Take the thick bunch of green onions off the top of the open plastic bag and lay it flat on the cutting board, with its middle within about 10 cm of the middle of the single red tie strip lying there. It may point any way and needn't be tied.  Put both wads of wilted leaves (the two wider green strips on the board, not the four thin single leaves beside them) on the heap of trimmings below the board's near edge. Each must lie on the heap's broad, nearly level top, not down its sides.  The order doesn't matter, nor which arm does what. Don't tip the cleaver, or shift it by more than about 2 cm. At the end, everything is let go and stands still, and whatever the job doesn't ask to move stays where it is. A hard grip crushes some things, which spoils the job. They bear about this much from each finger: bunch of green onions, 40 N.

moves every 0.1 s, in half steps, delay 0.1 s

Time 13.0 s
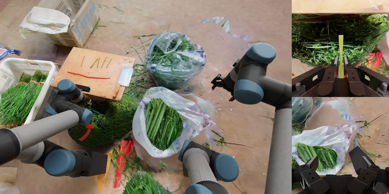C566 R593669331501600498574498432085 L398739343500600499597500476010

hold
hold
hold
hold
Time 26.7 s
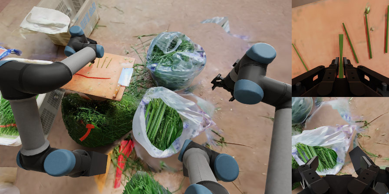C566 R593669331501600498574498432085 L394735437499600500589501455010

L501476496500500500490
L501490498500500500490
L502498501503500500490
L500504503
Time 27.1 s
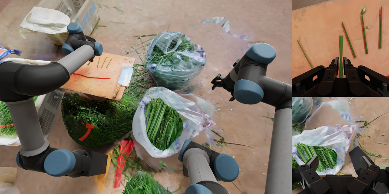C566 R593669331501600498574498432085 L394731437499600500589501455010

L500508503
L499510502
L500510500
L500508500
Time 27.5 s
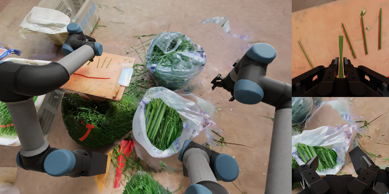C566 R593669331501600498574498432085 L394731437500600501589501455010

L500508497
L500506497
L500506497
L500504497
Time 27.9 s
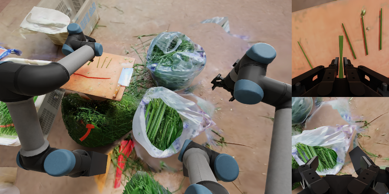C566 R593669331501600498574498432085 L394732437500600502589501455010

hold
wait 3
L501498496
L503496480498498499490
L504494455498496499490
